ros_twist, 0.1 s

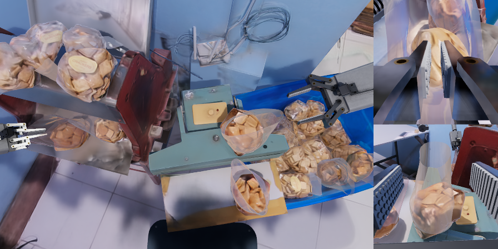R 473 -185 307, -27 93 -24, 94 30 14, 64. L 473 593 34, 39 -72 -58, -91 -40 -12, 9. Camera 191 74 896, 36 2 -93, 4 -100 0

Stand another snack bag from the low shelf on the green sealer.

right_twist: {linear: {x: 0.000, y: 0.000, z: 0.000}, angular: {x: 0.00, y: 0.00, z: 0.00}}
right_gripper: {position: 0.065}
left_twist: {linear: {x: -0.009, y: 0.002, z: -0.001}, angular: {x: 0.00, y: 0.00, z: 0.00}}
left_gripper: {position: 0.006}
